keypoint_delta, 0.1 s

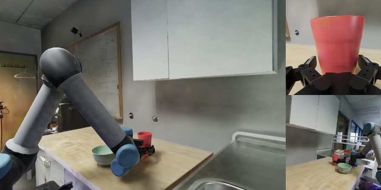R 5 330 931, 39 2 92, 92 0 -39, 85. Camera 386, 0 4 100, 100 2 0

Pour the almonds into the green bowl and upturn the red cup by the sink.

R501500500535500485462500516
